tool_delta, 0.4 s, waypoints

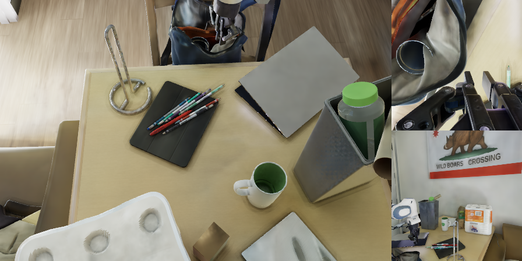R 77 847 756, -7 100 -5, 48 -1 -88, 19. Camera 974, 0 89 46, 100 0 0

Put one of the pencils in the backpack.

R448571545500493489501
